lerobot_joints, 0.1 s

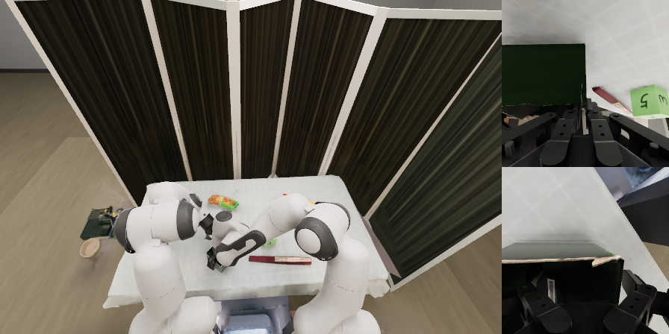R joints -2 31 50 -133 -18 148 141, 287 172 53, -21 11 -97, -79 57 24, 85. L joints 13 21 -6 -130 -36 106 -69, 385 162 91, -46 -66 -60, 83 -56 -1, 7. Camera -107 33 1150, 70 0 -72, 2 -100 3
{"right_j1.pos": -1.8, "right_j2.pos": 30.5, "right_j3.pos": 50.3, "right_j4.pos": -132.9, "right_j5.pos": -17.9, "right_j6.pos": 147.9, "right_j7.pos": 141.4, "right_grip.pos": 100, "left_j1.pos": 13.3, "left_j2.pos": 21.4, "left_j3.pos": -6.4, "left_j4.pos": -129.8, "left_j5.pos": -36.2, "left_j6.pos": 106.1, "left_j7.pos": -69.2, "left_grip.pos": 8}

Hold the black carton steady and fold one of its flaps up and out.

{"right_j1.pos": 4.5, "right_j2.pos": 24.6, "right_j3.pos": 46.7, "right_j4.pos": -133.4, "right_j5.pos": -22.7, "right_j6.pos": 148.1, "right_j7.pos": 149.0, "right_grip.pos": 100, "left_j1.pos": 12.8, "left_j2.pos": 21.4, "left_j3.pos": -6.6, "left_j4.pos": -129.5, "left_j5.pos": -35.8, "left_j6.pos": 107.3, "left_j7.pos": -68.7, "left_grip.pos": 0}
